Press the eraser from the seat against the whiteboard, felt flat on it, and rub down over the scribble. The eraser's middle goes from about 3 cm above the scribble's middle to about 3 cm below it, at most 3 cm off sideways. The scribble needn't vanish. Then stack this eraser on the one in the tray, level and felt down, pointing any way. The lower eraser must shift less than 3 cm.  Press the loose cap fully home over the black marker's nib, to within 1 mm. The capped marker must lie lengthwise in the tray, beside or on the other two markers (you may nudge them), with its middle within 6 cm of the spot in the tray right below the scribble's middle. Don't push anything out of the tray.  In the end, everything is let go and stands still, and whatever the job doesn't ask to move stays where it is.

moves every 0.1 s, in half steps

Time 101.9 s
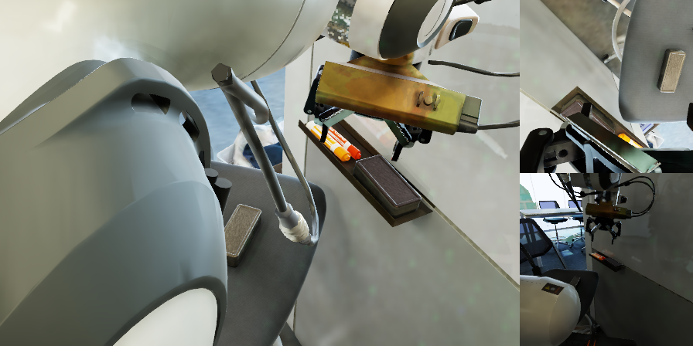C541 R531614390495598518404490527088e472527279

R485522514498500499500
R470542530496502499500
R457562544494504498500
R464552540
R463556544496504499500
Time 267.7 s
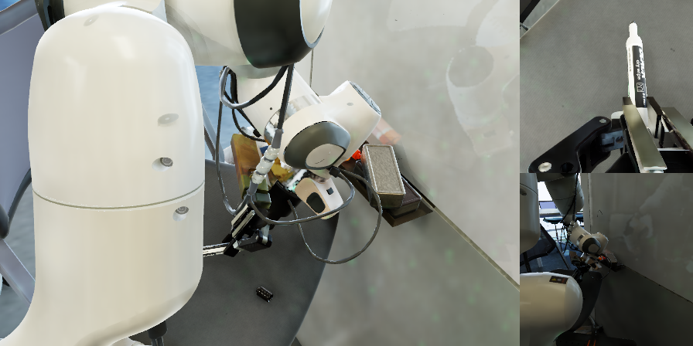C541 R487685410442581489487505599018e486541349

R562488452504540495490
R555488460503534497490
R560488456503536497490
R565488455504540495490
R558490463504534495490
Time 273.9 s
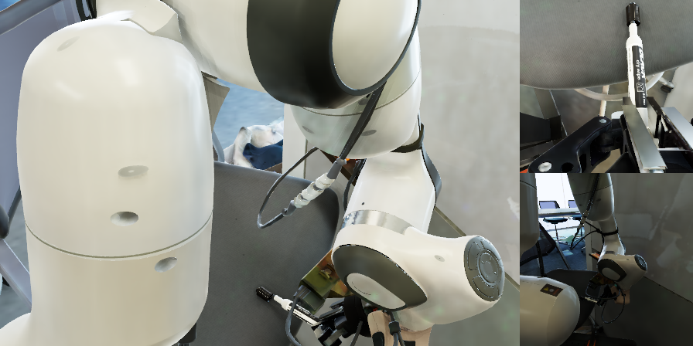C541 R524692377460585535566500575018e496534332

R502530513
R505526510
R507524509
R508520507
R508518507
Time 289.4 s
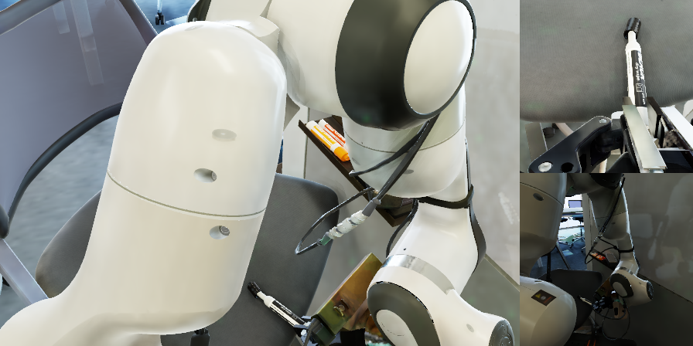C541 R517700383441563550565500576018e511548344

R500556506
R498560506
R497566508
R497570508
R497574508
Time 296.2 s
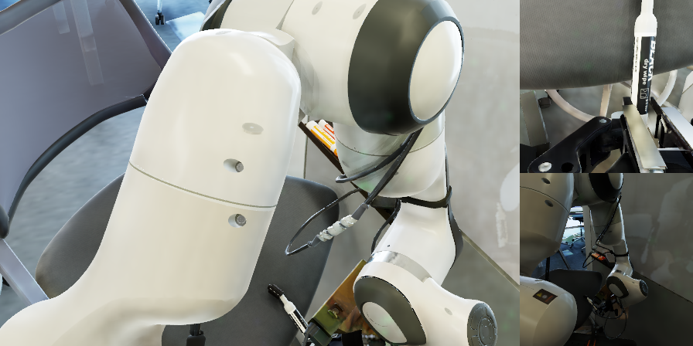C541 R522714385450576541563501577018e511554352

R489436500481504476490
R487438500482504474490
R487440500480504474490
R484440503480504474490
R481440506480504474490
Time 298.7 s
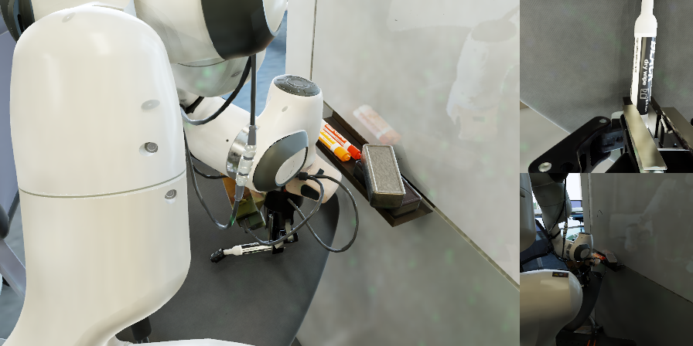C541 R507697424494600500471498596018e478544354

R481498542493440502490
R481498540493440502490
R476498536493440502490
R473498533493438502490
R468496529494438500490
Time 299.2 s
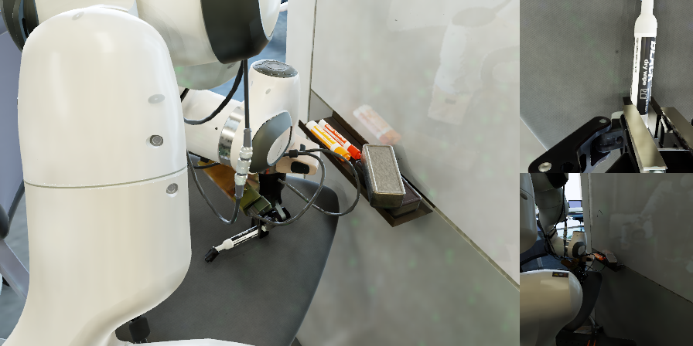C541 R499697433495600498439498579018e476547358

R465496526494438500490
R464496523494440500490
R465494521494440500490
R465494520494440498490
R466494518492438497490
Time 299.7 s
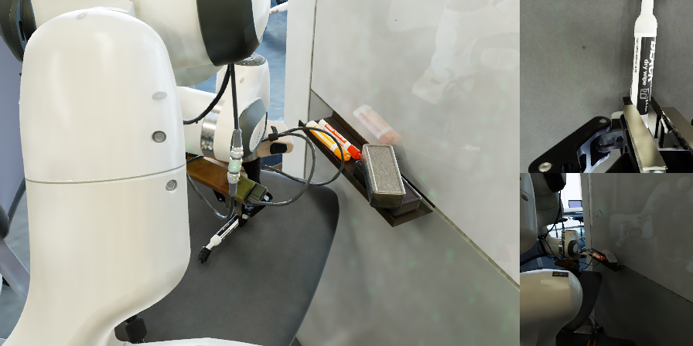C541 R489697440496600498415498552018e474549360

R466494511492440497490
R467494509492440497490
R469494504494440498490
R469494497494442498490
R470494494494442498490
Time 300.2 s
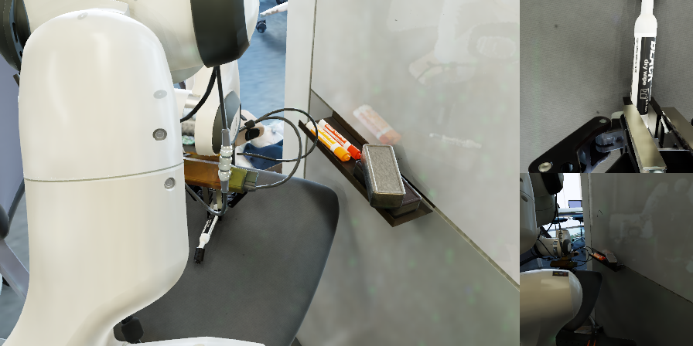C541 R477697443498600498402498520018e472550360

R470494494495444496490
R487492493495458496490
R492492493495462496490
R496492494495464496490
R498492495495464496490
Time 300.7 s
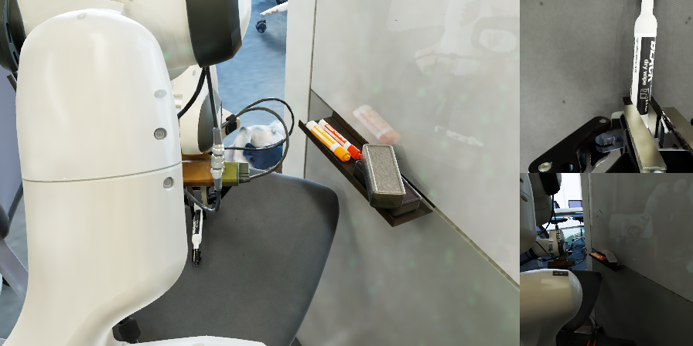C541 R470697443499600497400499495018e470550360

R502492494495470496490
R506498496498476495490
R510502495499480496490
R514504496499482496490
R517510500501486496490
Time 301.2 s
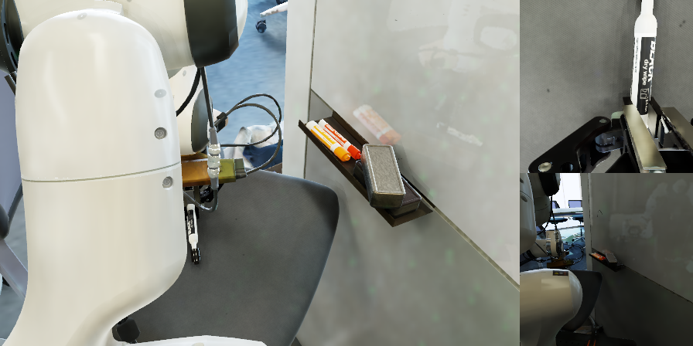C541 R466698443499600498401499484018e469551361

R522514499503490497490
R522510497503492497490
R523506495501492496490
R524500492499494497490
R524496492499494497490
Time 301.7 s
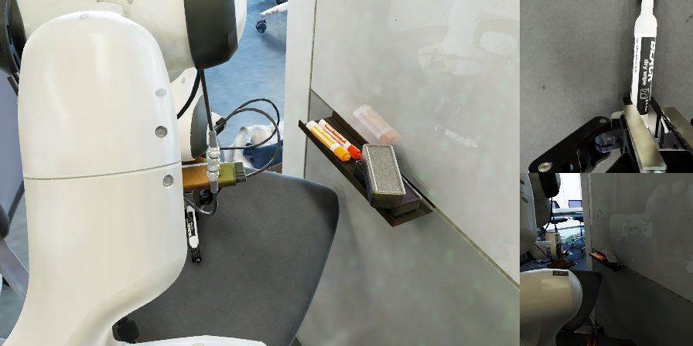C541 R466700444499600500402499482018e469552362

R524494492499494497490
R524494492499494497490
R524494492
R522494491
R516494491
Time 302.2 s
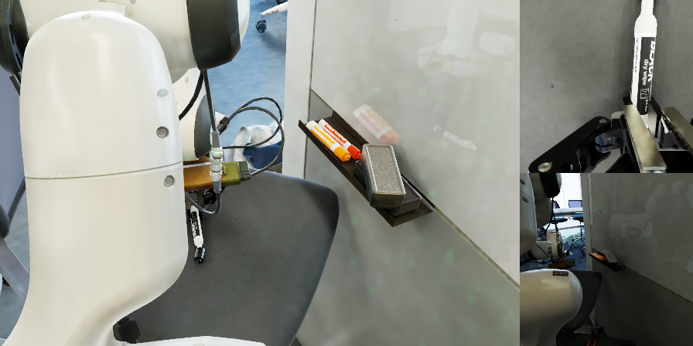C541 R468700444500600500402500480018e470552362

R510496491
R503496492
R498496495
R496496499
R496496501
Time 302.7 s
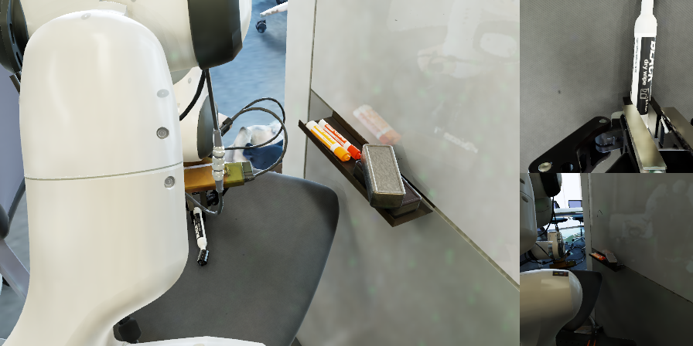C541 R470699443500600499402500480018e470551361

R496496501
R496498501
R496500501
R496500499
R496500499
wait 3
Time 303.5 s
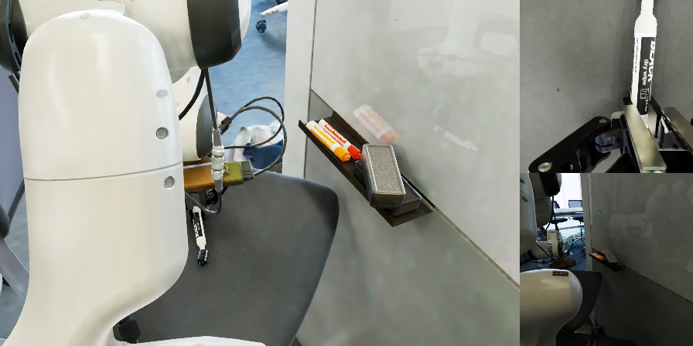C541 R469699443500600500402500479018e470551361

hold
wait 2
R500500500498502499523
R500500500498502499523
R500500500500502500523
R501500503500502500513
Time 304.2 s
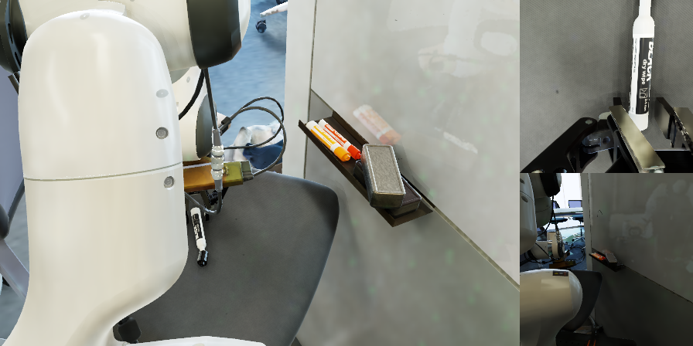C541 R469699443500600499402500479039e470551361

hold
hold
hold
hold
hold
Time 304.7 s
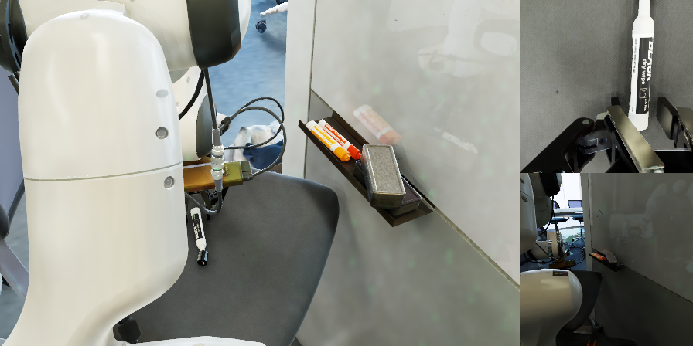C541 R469699443500600499402500480040e470551361

hold
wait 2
R500492494484500497500
R501484485469500493500
R505480480458500492500
R507482481455498488500
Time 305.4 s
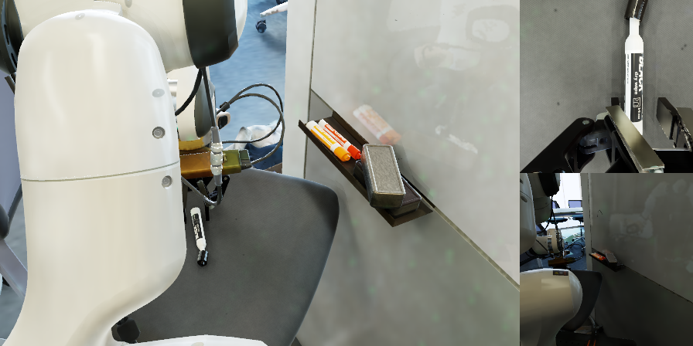C541 R469695438502599483402499481040e469552361

R510496483455498488500
R511510487460498488500
R512520491465498490500
R510524501477498492500
R508524501479498493500
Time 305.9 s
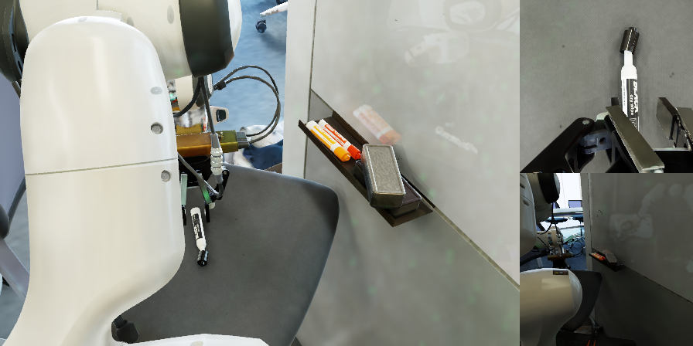C541 R470692434506592461402498481040e468557365

R509518499477498492500
R508514494476498491500
R508514496477498492500
R505518504486498493500
R506522508491498495500
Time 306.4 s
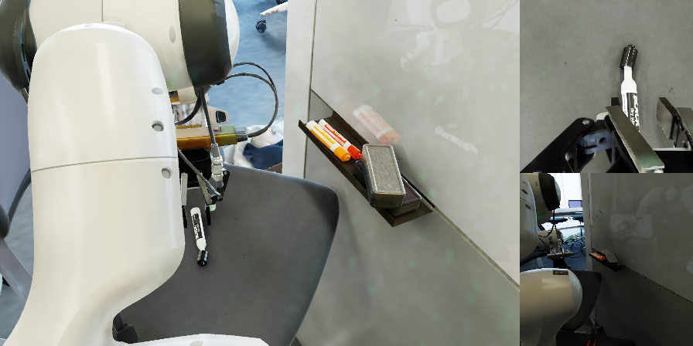C541 R471692431508586449402499482040e467562369

R505522510495498496500
R506520508
R506518508
R504518508
R502516505
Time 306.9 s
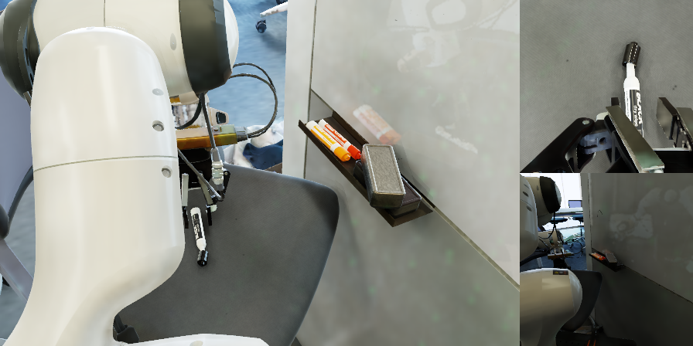C541 R471693432510585448402500481040e467564371

R501512504
R501506503
hold
hold
R500496500
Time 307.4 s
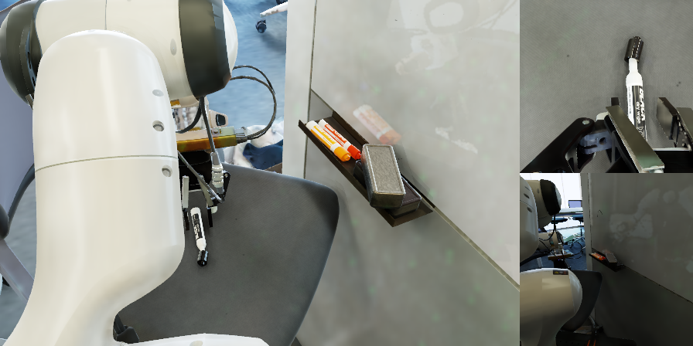C541 R471694432510584447402500481040e467566371

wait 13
R499504496502498501492
R500510494502498501492
R501516492502498501495
R500520494
R499524496
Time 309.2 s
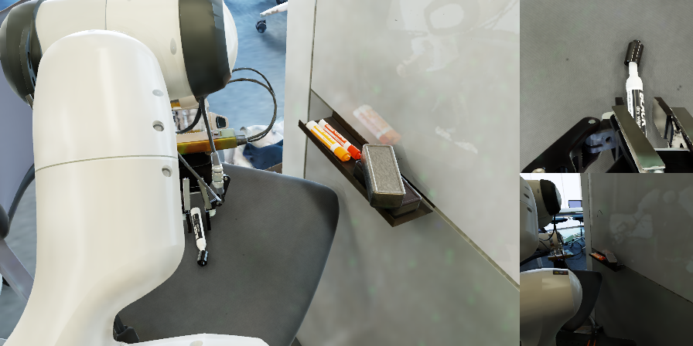C541 R472695431510584446402500481032e467566371

R499528497504496499500
R499526502504496499500
R499524504504496499500
R497520508506496500500
R499520508506496500500
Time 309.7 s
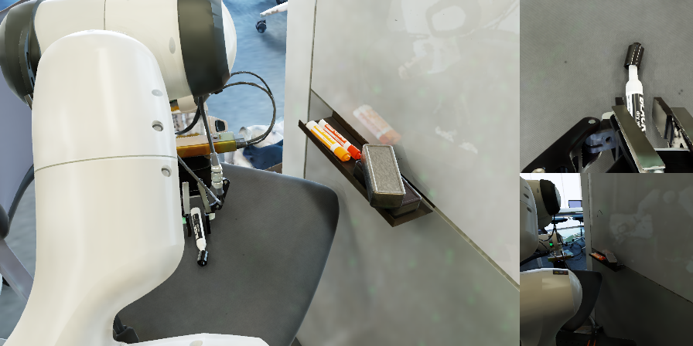C541 R472696430511584447402500480032e467566371

R499518508506498500500
R500516506
R501510504
R501506503
hold
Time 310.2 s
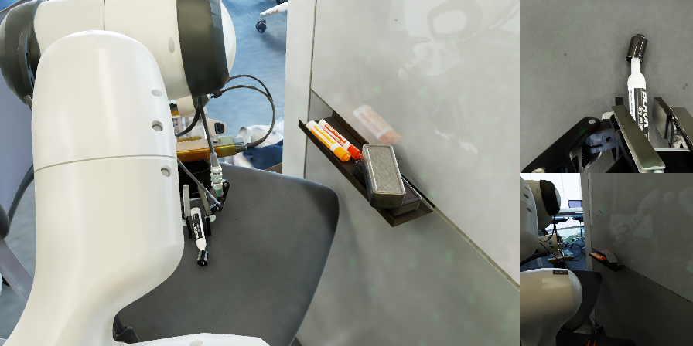C541 R472698431512585449402501479032e466566372

hold
hold
hold
R499500502499500502468
R499500502499500502468
R499500502499500502472
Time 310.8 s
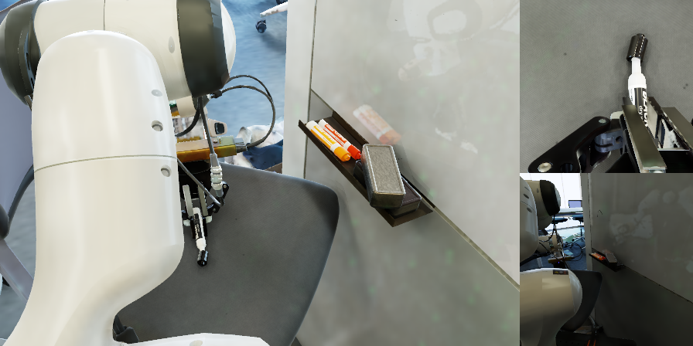C541 R472699431512585449402501479018e466566372

R499500502499500502482
R499500502499500502483
R499500502499500502483
R499500502499500502483
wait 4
R499498497504502501490
R499494496508504503490
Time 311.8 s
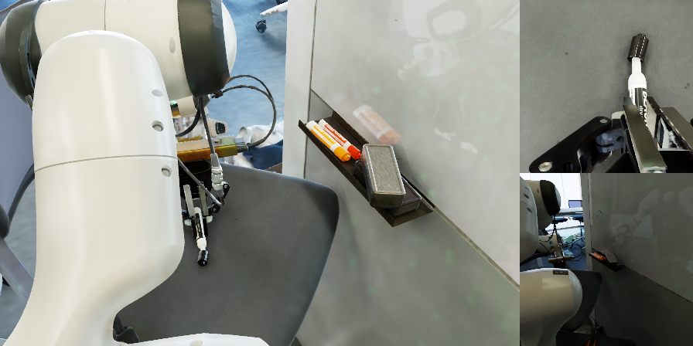C541 R472699431511585449402501479017e467566371

R500492494511508504490
R500490487514510503490
R500488483516512503490
R499486478518514504490
R498484476518514502490
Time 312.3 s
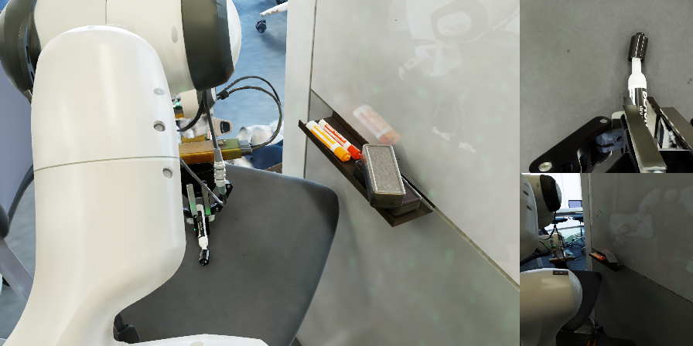C541 R473698432508589455402500482017e468563369

R497484473518514502490
R498486470518516502490
R497486467516516502490
R498486463516516502490
R498486463516516502490
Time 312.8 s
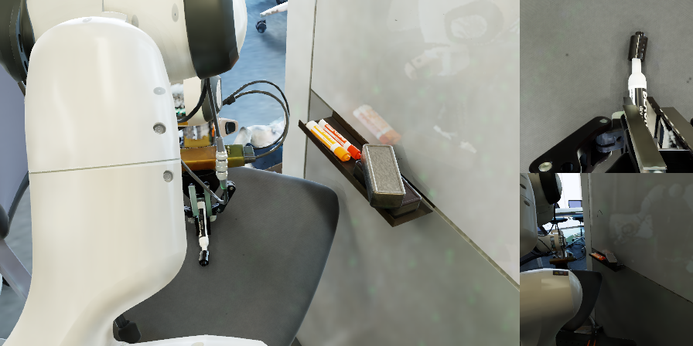C541 R473697431504593463401500487017e469557365

R496488464513514500490
R497490467507512498490
R496492471504510499490
R495492477503508499490
R495492479503508499490
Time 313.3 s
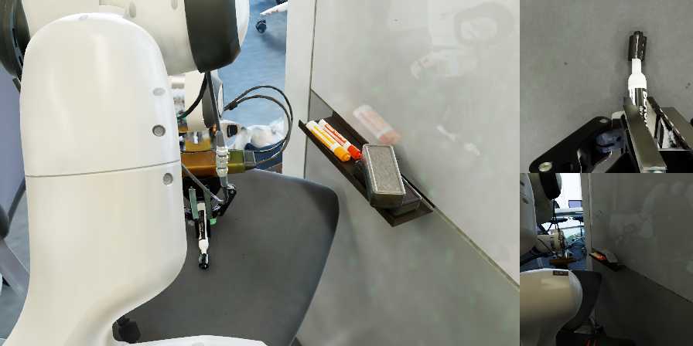C541 R473697429503594466401500489017e470553363

R494492481503508499490
R496492482503506499490
R496492486
R496494492
R498496499
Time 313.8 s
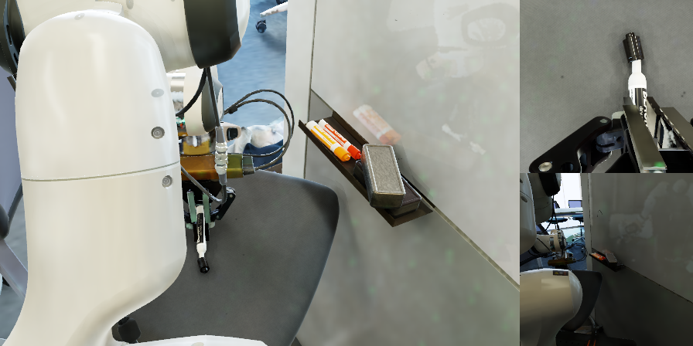C541 R473696427502594467400500493017e470551361

R499498504
R500500506
R502502505
R502502505
R502502505
R501502504
R501502504
R499502504
R499502504
R499502504
R501502504
R501502504
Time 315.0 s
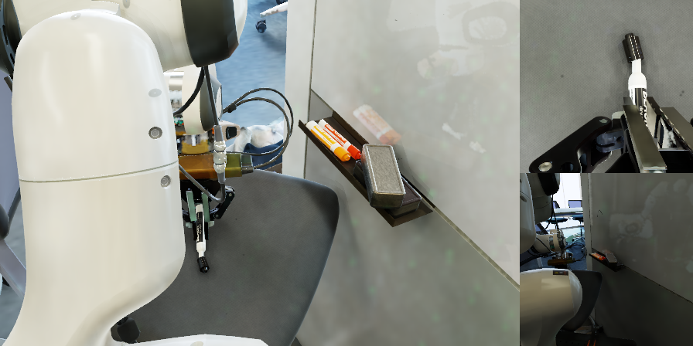C541 R473695427503595468400500493017e469551361

hold
hold
R500504500
R501504498
hold
hold
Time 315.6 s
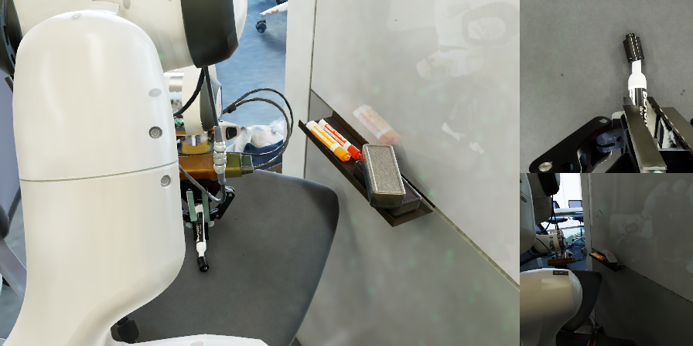C541 R473696427503595468400500493017e469551361

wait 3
R501492498
R502486494497500501490
R503486492497498501490
R502488488497496501490
R503486486502492501490
R502482484508490503490
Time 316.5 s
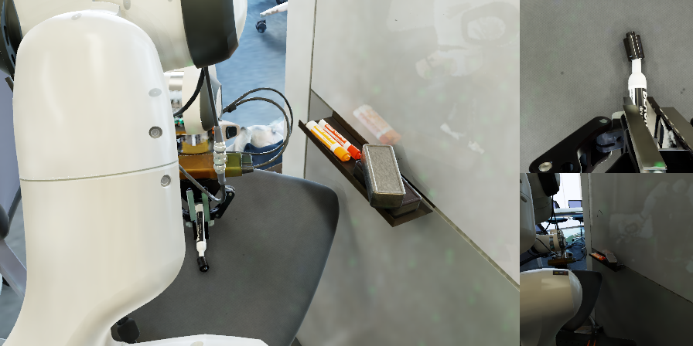C541 R473695428503595468400500492017e469551361

R501480479514490503490
R502476477520490503490
R500472470525488502490
R499470468527488503490
R498470463527488503490
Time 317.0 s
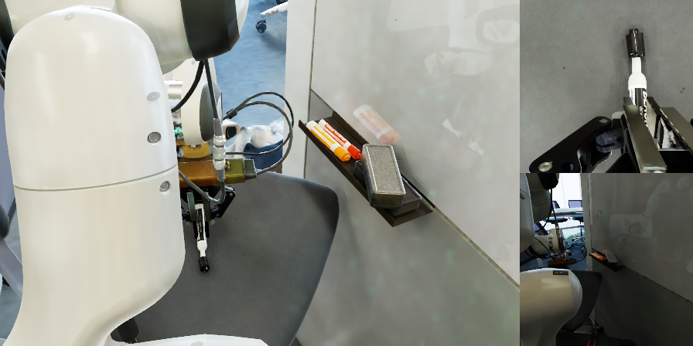C541 R473694428502598480401500488017e470546356

R498470463527488503490
R498470463528488504490
R496470463528488504490
R496470463528486506490
R496470463528486506490
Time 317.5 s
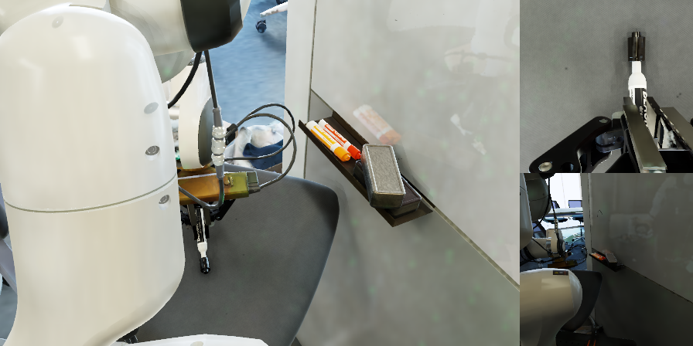C541 R473692425502600496402501483017e471540349

R496470463528488506490
R498472463529490508490
R499472461529490508490
R501472462529490508490
R503472463525492507490
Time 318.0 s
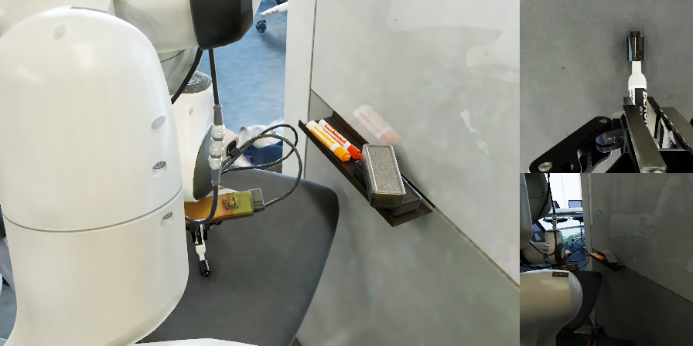C541 R472690422497599512402500478017e473537344

R505474463524494504490
R506476466522494504490
R507478469520494503490
R509480469515496501490
R512482472513496500490
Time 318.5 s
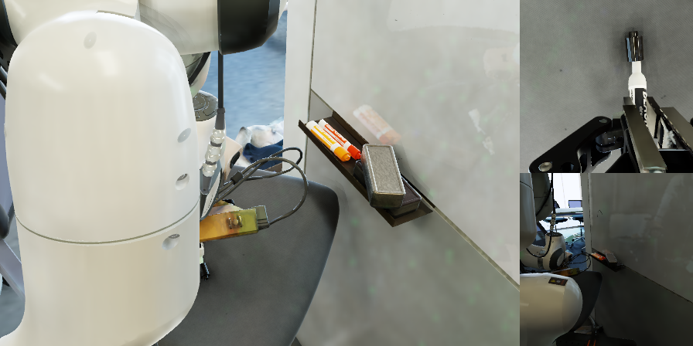C541 R472688420493597523403499477017e477535341

R510482472509496499490
R511482470505496498490
R511482468503496497490
R511482468503496497490
R512482466503496497490
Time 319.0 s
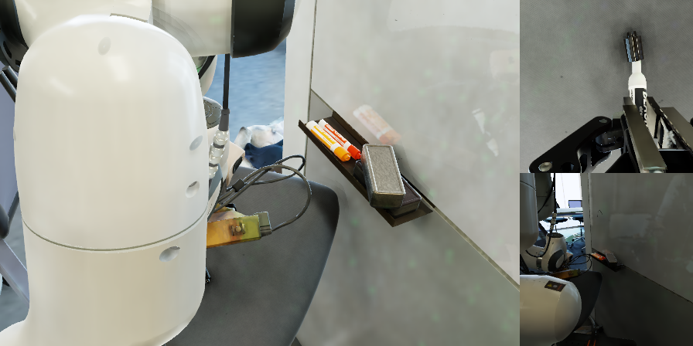C541 R473688417492597524403498477017e479534340

R514482467504496495490
R514480467504498495490
R513480469504498495490
R511480474504496495490
R512482479504496495490
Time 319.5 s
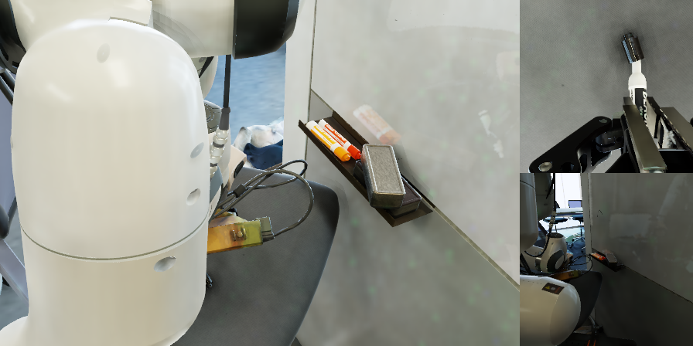C541 R473687414492597524403498477017e480533337

R510484483506496496490
R510486484504496495490
R511486487503498497490
R511486487504498495490
R510488489
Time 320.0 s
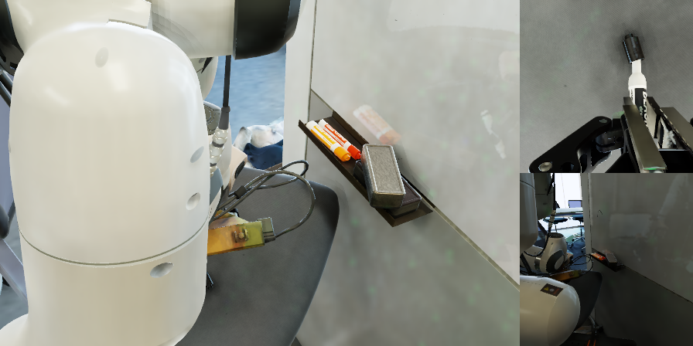C541 R474686413493596525403499476017e480533336

R505490491
R502494494
hold
hold
hold
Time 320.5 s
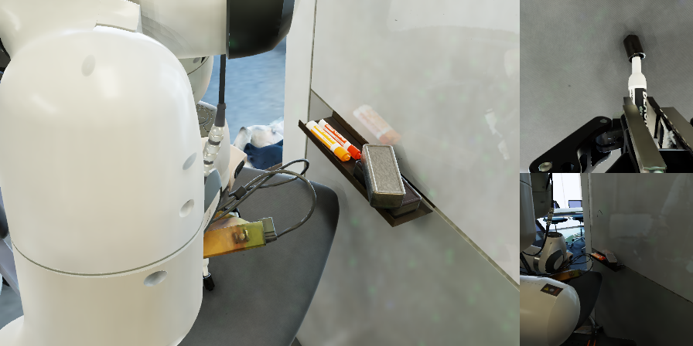C541 R475685411494596526403501476017e479531334

R499504504
R499504502
R499504504
R499504504
R499504504
R499504504
R499504504
R499504504
R499504504
R499502504
R499502504
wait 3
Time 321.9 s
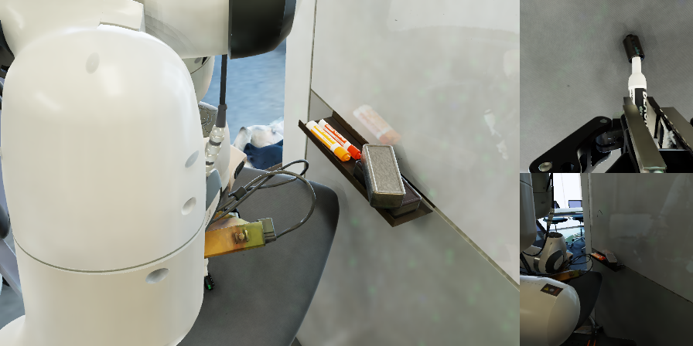C541 R475685412494596526403501476017e479532335

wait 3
R505500498
R508500496
R510500495
R513502492
R512504490
R507506486
R504508482
R503510480
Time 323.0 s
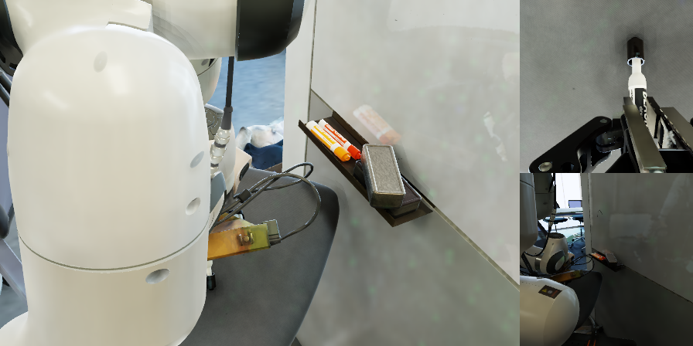C541 R476686412494596526403500476017e481532335

R504512478
R504514476
R504514476
R502516475
R502516475
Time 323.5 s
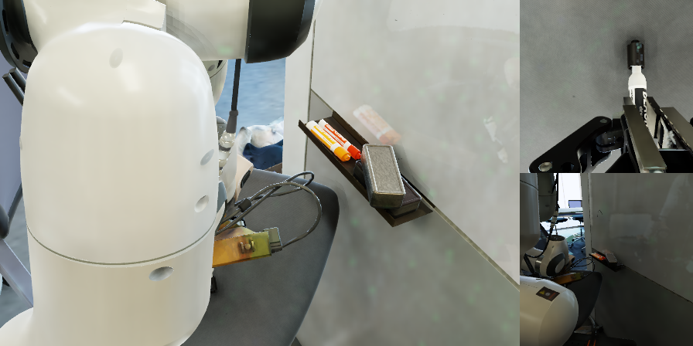C541 R477688410494596527403501476017e482533337

R502518475
R502516475
R504514478
R502510482
R502508482
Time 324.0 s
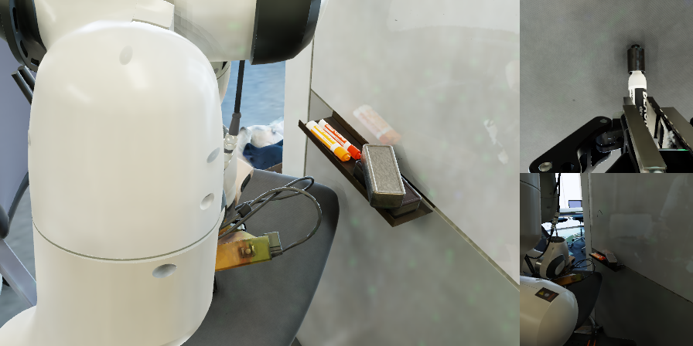C541 R477689409494596527403501477017e483534338

R502508482
R500508481
R500508481
R500508483
R499508485
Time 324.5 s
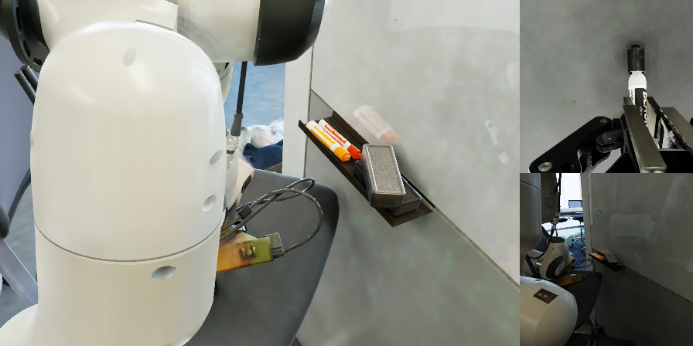C541 R477689409494596528403501476017e484534337

R498508487
R498508487
R499512485
R500514483
R500518481
R501520479
R502522477
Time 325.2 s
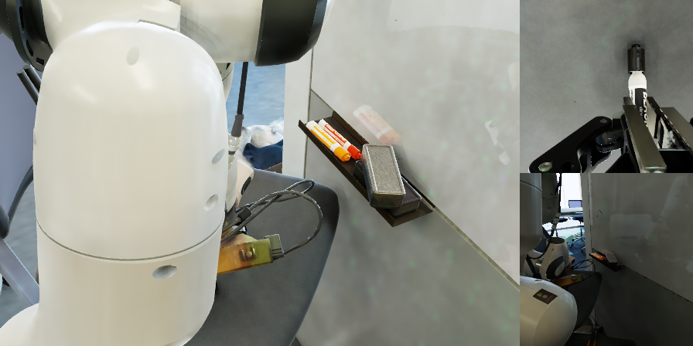C541 R477689408495596528403502476017e484534338

R501526475
R501524475495498502490
R501524475495498502490
R501522475492498504490
R498520476493498502490
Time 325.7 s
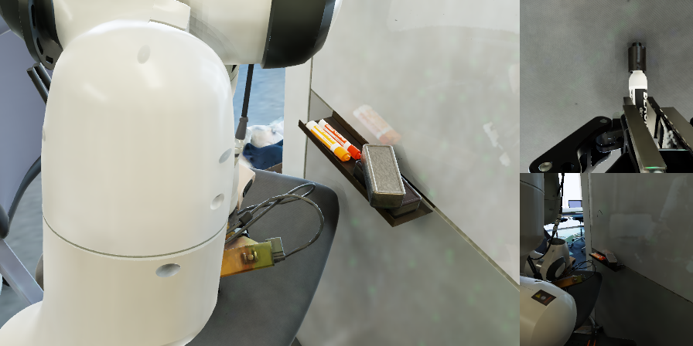C541 R478690408495596529403502476017e485534339

R497520478493498502490
R495518477493498502490
R497518478493498502490
R497518480493498502490
R497516480493498502490
R497516480493500502490
R500500489491498501490
R503484497489498500490
R504468506485496499490
R505450515484496497490
